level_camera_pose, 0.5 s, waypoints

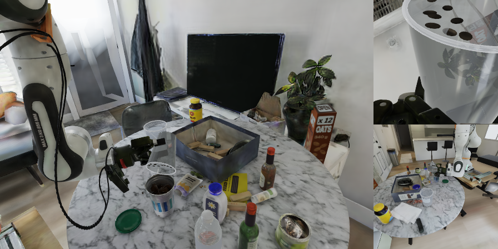R -99 369 557, 98 -7 19, -3 89 46, 77. Camera 574, -3 46 89, 100 7 0
R475592389598493519497589546077

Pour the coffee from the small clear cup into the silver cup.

R473587385598488516501583555076
